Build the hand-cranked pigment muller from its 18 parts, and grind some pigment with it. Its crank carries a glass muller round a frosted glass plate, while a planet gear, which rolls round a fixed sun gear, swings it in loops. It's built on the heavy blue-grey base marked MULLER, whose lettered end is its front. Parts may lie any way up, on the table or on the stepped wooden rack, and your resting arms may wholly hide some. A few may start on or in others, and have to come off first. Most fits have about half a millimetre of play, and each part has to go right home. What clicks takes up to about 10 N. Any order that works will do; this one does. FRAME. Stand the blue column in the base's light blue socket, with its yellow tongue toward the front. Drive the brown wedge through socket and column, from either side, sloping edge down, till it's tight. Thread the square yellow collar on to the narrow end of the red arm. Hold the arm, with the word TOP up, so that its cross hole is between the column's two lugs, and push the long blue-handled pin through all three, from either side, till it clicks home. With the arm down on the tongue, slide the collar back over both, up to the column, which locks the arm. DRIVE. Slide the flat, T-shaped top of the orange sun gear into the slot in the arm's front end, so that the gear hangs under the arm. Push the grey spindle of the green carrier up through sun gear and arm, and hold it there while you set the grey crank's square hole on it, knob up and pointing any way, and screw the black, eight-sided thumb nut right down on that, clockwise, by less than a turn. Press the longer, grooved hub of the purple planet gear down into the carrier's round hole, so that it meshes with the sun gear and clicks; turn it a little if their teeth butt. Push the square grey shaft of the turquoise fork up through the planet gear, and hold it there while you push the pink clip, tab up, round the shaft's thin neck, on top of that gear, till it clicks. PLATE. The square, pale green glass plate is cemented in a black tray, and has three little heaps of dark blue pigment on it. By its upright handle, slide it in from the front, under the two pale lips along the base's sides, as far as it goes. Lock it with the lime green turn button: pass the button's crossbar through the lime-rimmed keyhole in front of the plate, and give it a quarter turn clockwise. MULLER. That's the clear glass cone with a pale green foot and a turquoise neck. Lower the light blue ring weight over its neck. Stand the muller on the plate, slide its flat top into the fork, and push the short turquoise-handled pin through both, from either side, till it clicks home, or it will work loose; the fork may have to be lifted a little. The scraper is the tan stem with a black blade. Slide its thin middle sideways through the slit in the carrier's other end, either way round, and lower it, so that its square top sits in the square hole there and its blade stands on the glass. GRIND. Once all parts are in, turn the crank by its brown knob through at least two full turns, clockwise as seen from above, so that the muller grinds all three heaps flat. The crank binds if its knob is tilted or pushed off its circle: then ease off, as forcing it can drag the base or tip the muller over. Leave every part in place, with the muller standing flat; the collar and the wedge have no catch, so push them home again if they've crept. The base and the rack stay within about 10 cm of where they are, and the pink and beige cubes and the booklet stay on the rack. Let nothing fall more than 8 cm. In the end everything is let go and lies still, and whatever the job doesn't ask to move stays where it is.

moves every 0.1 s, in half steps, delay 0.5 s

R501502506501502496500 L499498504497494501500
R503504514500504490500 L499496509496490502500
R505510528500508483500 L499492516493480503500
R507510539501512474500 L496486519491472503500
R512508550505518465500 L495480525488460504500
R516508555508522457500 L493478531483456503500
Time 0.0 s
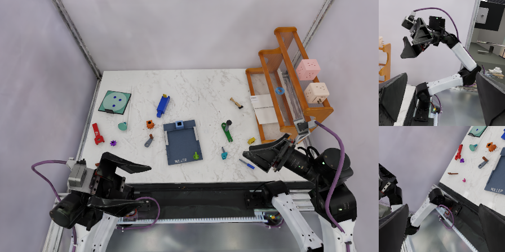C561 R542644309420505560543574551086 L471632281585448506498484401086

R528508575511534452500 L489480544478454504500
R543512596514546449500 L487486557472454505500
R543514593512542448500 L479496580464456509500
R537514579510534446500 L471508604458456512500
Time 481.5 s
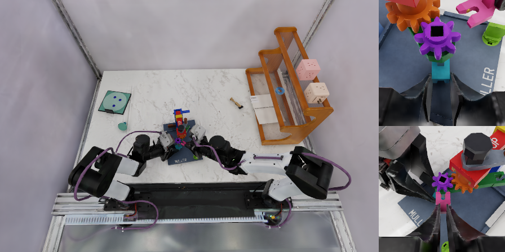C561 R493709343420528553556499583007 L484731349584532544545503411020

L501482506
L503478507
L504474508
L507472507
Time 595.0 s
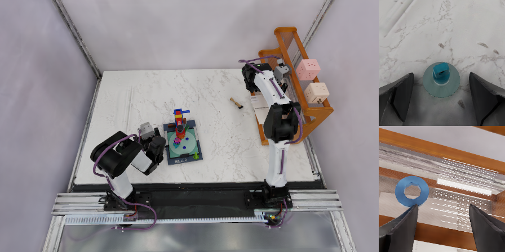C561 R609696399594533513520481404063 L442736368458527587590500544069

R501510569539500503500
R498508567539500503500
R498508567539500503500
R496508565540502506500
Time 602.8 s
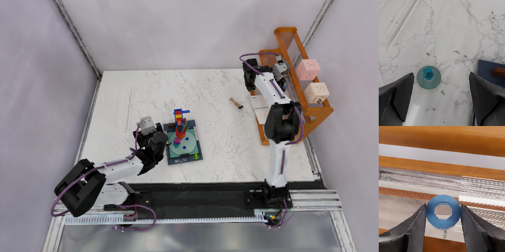C561 R610692409596519520520501402041 L449716363467530589594499535069

R410498489502460501490 L486516495457550502500
R405498490503458502490 L491512499461550500500
R418496502505464503490 L502504501471544499500
R415496507504466505490 L503502502477542498500
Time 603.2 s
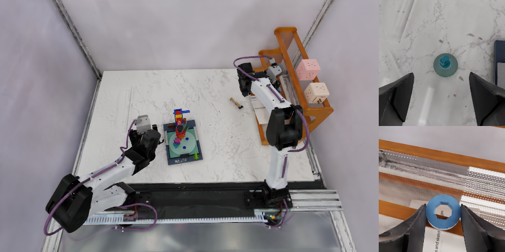C561 R600690404593519531532499405041 L443719360475547585597509523069

R412500507501468506490 L501500503478540497500
R401504502499466504490 L493500507478538497500
R392506498497466505490 L488500511481538496500
R393504496497466505490 L490500510483540496500
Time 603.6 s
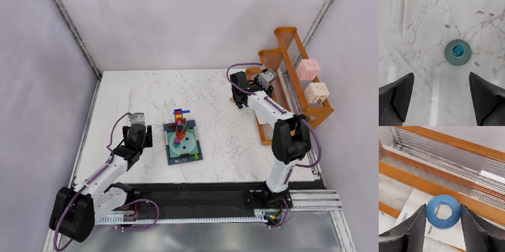C561 R588690398586519548549498413041 L438722359489563577599512505069

R395504497497468505490 L490502510486542495500
R422504500495478504490 L496496512492536494500
R421504499493478503490 L496494517496536492500
R415502497495476504490 L491494520500538490500
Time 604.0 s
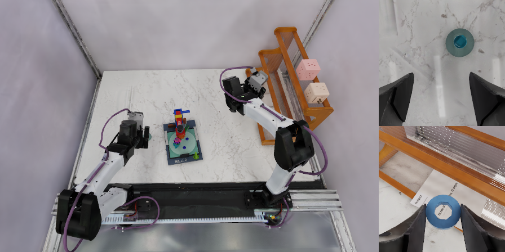C561 R576688397577520560562499421041 L435724358500572570599510489069

R396498499497474505490 L483494525500540490500
R410498503500478507490 L490492522501534491500
R409496505500478507490 L493490524508536488500
R409504505497478508490 L492490526512536486500
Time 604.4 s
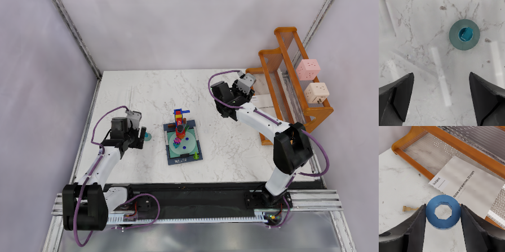C561 R564689395569522569571497429041 L433726358511577563597506475069

R394506502494474505490 L484492530514538483500
R404510504495478504490 L487488530515530486500
R403516503495478504490 L493486531520532485500
R404520502493478503490 L494484533524532483500
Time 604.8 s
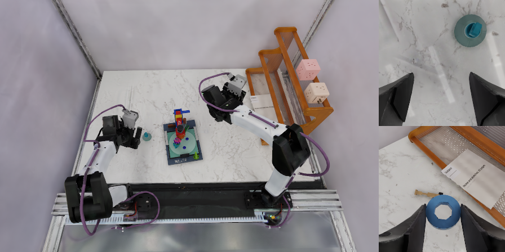C561 R552687392561523576578498438041 L429727360522578559593502463069

R388516500492474504490 L485484539528532481500
R404514502494478505490 L485482539526526484500
R402514500494476505490 L489478541530528484500
R403516499493476503490 L490476542533530484500
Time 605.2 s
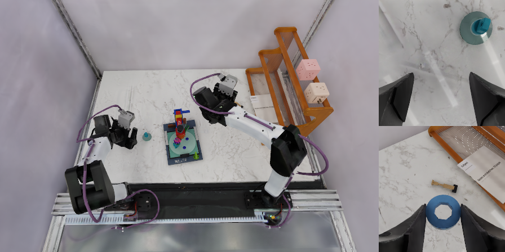C561 R541685391553524581584498446041 L426729361533575558588498453069

R387516497493472503490 L484480545535530481500
R401516499493476503490 L485480539530524484500
R399518498493476500490 L488480535530524484500
R398514500493476500490 L489478536531526483500
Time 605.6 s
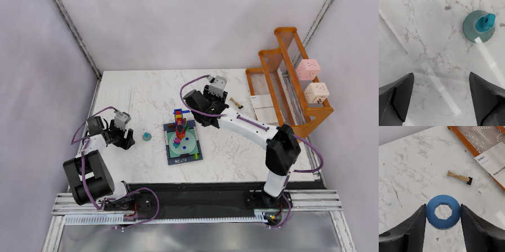C561 R529685389544527586589499455041 L423730363543569558583495445069

R383514497493472500490 L481480538534528480500
R401516495493474500490 L485484529525522481500
R401518492491474499490 L494482520523520482500
R399516495493474500490 L499480516523520482500
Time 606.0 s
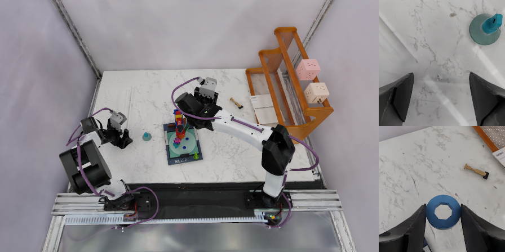C561 R518685387534529590593500464041 L421731367553561559577495437069

R381512496494470501490 L495480518524520480500
R398518493494474498490 L495484514518516481500
R395520490493472500490 L499484509515512481500
R391516492494472501490 L503482507514510483500
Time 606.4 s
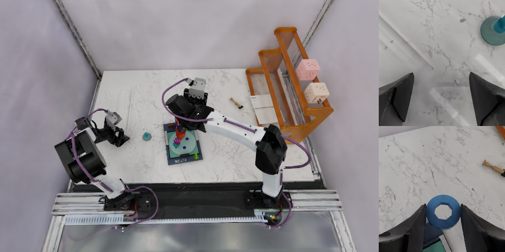C561 R507684385525531592597500474041 L417732371561552560571498430069

R379512492493470503490 L499482509514510483500
R399516491494474501490 L497484508511506484500
R397522487496472499490 L500484507509504484500
R397528484494470498490 L502482504507502486500
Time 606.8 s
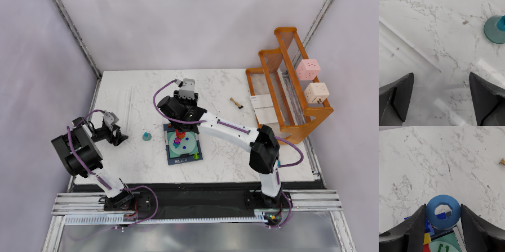C561 R495684383515532593599500484041 L416732373567546558565500424069

R378524486496466499490 L502482504507502486500
R391522488496470502490 L501482506506500487500
R396536481501468503490 L501484506505500486500
R397546480503466502490 L501486506504500488500
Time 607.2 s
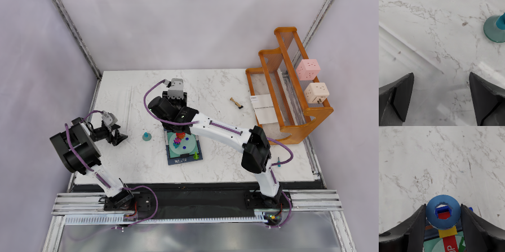C561 R483683382505534594600502494041 L415732374570543557563502422069

R386556479508462506490 L501490503504500491500
R402554483505468503490 L503494499502500494500
R406572481508466503490 L503496499
R409580481511464505490
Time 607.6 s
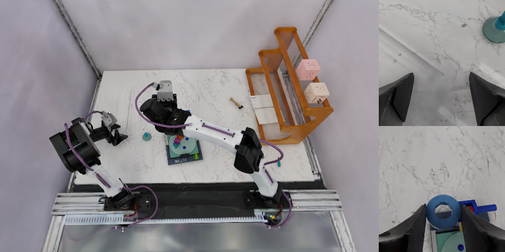C561 R472685379494536593600500506041 L415731374571541558562502422069

R409590476514460507490
R406586471518456510490
R398572471520454516490
R400564472522456518490
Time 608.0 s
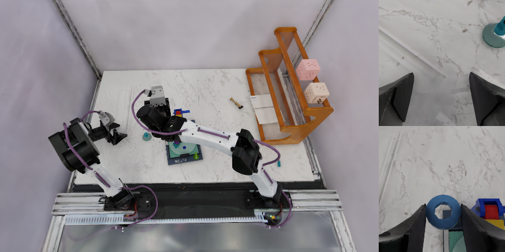C561 R463689377483533593598501518041 L415729374573536558562501422069

R406566474522460518490
R415562475519464515490
R426550478517468514490
R438542481514474515490
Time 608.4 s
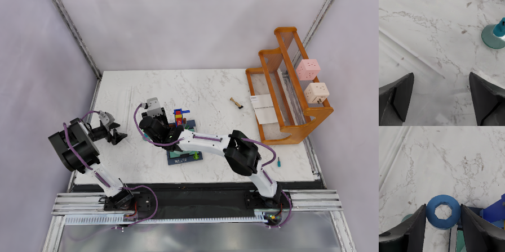C561 R457703373469531590594497533041 L415729374573536558562501422069

R448536483513478514490
R457536485509482511490
R460538484507484507490
R464538485505486506490
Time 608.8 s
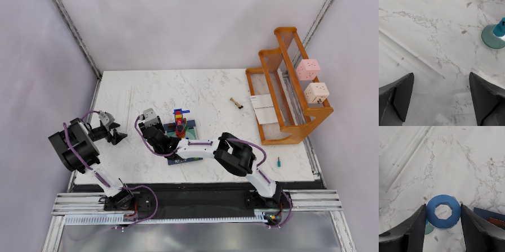C561 R449713370457524587589497545041 L415729374573536558562501422069

R467538484505486506490
R469540486505488506490
R470542484504488505490
R471540485504488505490
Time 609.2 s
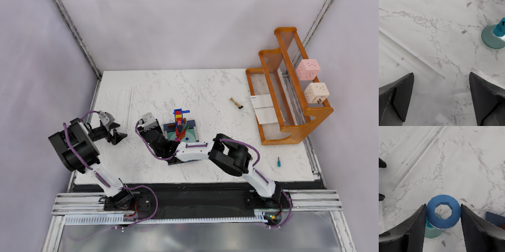C561 R447716370452520586587498549041 L415729374573536558562501422069

R471534485504488505490
R471528485504488505490
R471524485504488505490
R471524485502488504490
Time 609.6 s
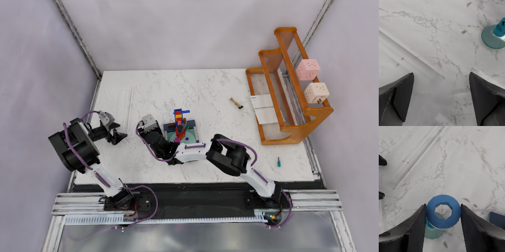C561 R446719370452519585587498550041 L415729374573536558562501422069

R473524483502488504490
R474524485502490504490
R476522486502490504490
R482508490502494504490
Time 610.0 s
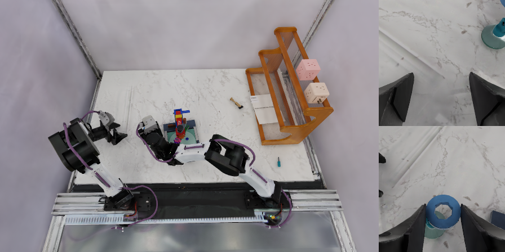C561 R446720370451519585587499550041 L415729374573536558562500422069

R487492498503496507490
R493484503503500507490
R497486505
R499490504
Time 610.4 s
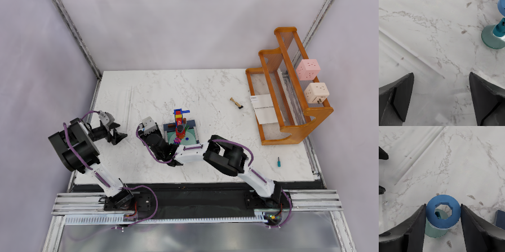C561 R444724368449519584585498553041 L415729374573536558562500422069

R501494503
R502496504
R502496504
R501496503
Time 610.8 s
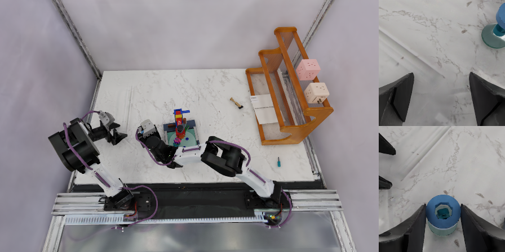C561 R443724368446517583584500555041 L415729374573537558562500422069

R501496503
R501496503
R501496503
R501496503
R501496503
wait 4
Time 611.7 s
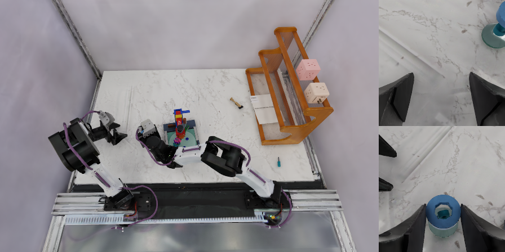C561 R443724368447517583584500554041 L415729374573537558562500422069

R502504501496500495490
R501506503495500494490
R501510503495500494490
R502512501495500497490
R503518499
R503520499
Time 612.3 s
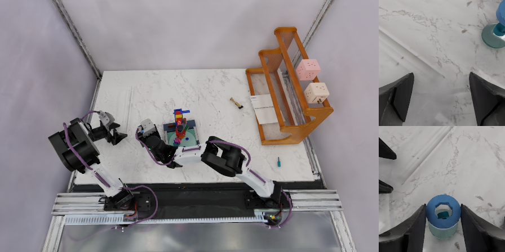C561 R443723368447517583584500554041 L415729374573537558562500422069

R502524501
R502528501
R500532500
R500532500
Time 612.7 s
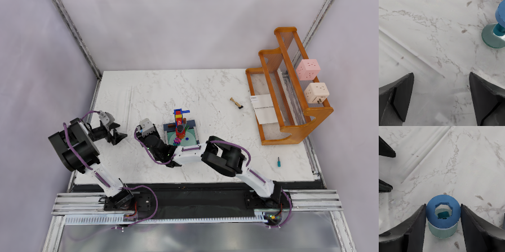C561 R442723368447519583584498554041 L415729374573537558562500422069

R500522500
R499518502
R499516502
R499514502500500507490
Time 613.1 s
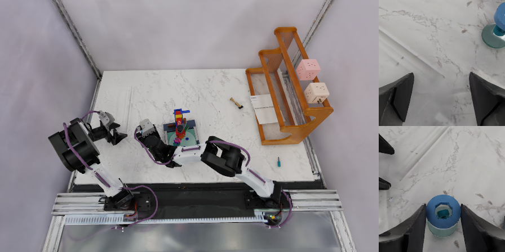C561 R443726368448520583584497554041 L415729374573537558562500422069

R500520500
R500522500
R500520500
R502518501
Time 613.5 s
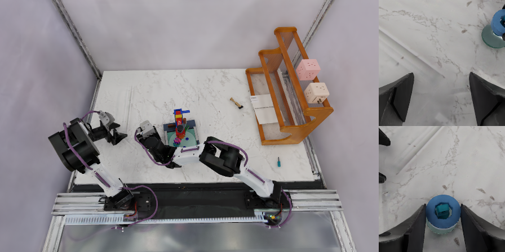C561 R443729368448521583584496554041 L415729374573537558562500422069

R502512501
R502510501
R501508498
R503508499
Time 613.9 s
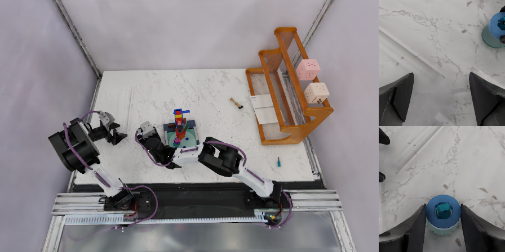C561 R442730368448520583584497554041 L415729374573537558562500422069

R503510499
R503510499
R502512497
R503512495
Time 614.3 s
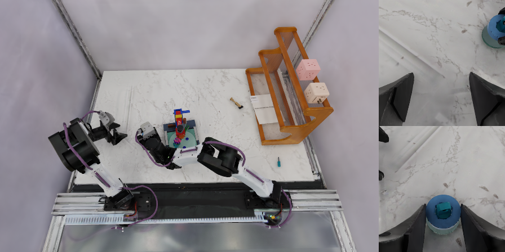C561 R442731368448520583584497554041 L415729374573537558562500422069

R505512496
R502510497
R501506498
hold
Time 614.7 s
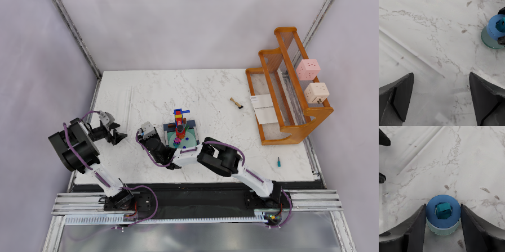C561 R442731368447518583584499554041 L415729374573537558562500422069

hold
R500502500499500497514
R500502500499500497514
R500502500499500497514
